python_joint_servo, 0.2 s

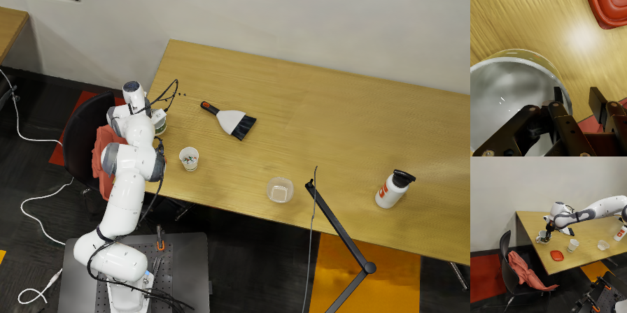R joints -24 55 26 -84 -29 132 -30, 704 -35 79, -3 1 -100, -65 76 2, 34. Camera -403 -391 1928, 45 -3 -89, -7 -100 0
arm.servo_j([-0.420, 0.967, 0.460, -1.459, -0.504, 2.296, -0.521])
arm.gripper.move(0.034)

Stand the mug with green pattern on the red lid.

arm.servo_j([-0.397, 1.012, 0.449, -1.403, -0.518, 2.311, -0.522])
arm.gripper.move(0.000)
